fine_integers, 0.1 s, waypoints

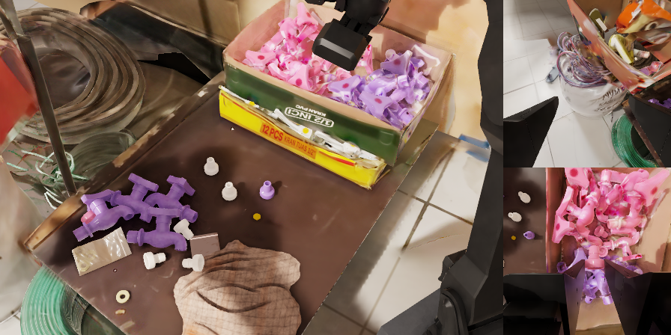R 383 -381 214, 24 -3 -97, 49 -86 15, 20. L 352 308 297, 78 -1 -63, 0 -100 2, 86. Camera -49 43 655, 54 -32 -78, -51 -86 0
38309,-38100,21354,29225,8026,3453,2009,35231,30811,29742,28201,84,13490,8586

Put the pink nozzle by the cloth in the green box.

39696,-43585,17354,29586,6668,3084,1503,35230,30822,29757,28208,65,13505,8589
